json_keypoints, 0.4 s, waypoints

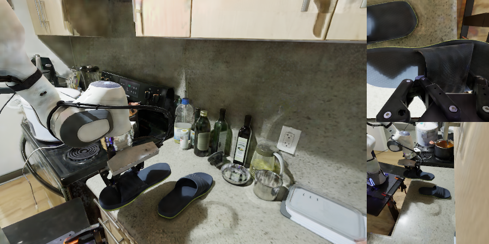R 325 109 130, 8 5 -100, -99 -6 -8, 63. Camera 178 -373 574, 57 72 -41, 79 -61 3
{"arm": {"points": [315.8, 103.7, 249.7, 366.6, 111.4, 133.7, 284.3, 106.7, 126.8]}}

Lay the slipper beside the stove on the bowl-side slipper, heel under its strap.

{"arm": {"points": [327.4, 15.5, 208.1, 355.3, 21.7, 89.5, 311.4, 19.4, 87.2]}}
